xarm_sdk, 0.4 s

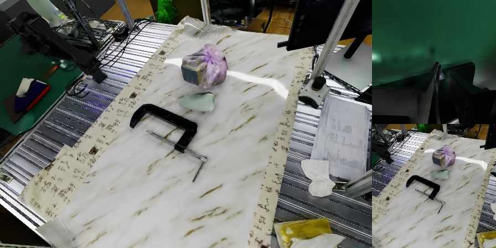R 576 104 10, 41 -1 -91, 88 25 40, 19. Camera -968 161 686, 48 -28 -83, -71 -68 -18
arm.set_servo_cartesian([576.3, 104.4, 10.1, 156.4, 6.3, 103.0])
arm.set_gripper_position(189)

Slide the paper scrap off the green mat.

arm.set_servo_cartesian([576.3, 95.8, 7.5, 157.4, 3.2, 107.4])
arm.set_gripper_position(193)
